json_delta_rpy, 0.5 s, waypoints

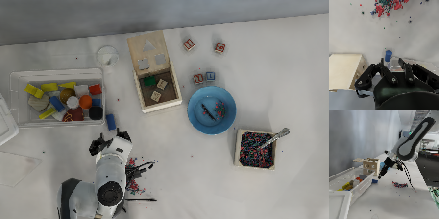R 528 57 69, 49 9 -87, -20 98 -1, 57. Camera 513 -136 1301, 7 0 -100, -9 -100 0

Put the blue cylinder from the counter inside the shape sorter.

{"arm": {"position": {"x": 15.4, "y": 1.1, "z": -12.5}, "rotation": {"roll": 0.0, "pitch": -2.3, "yaw": 0.7}, "grip": 0.64}}
